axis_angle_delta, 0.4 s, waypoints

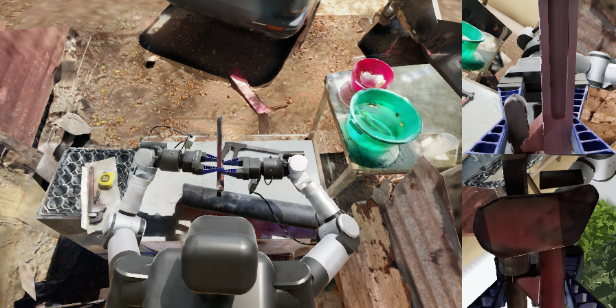R 407 -1 322, -2 99 -14, -82 6 57, 56. L 417 2 335, 0 -100 0, -85 0 53, 56. Camera 23 -49 1208, 45 1 -89, 3 -100 0

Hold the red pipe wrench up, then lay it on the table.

right position: 0.1 0.0 0.1; rotation: -0.39 -0.62 -0.69 0.2; gripper: 7.8
left position: 0.0 0.0 -0.1; gripper: 4.0
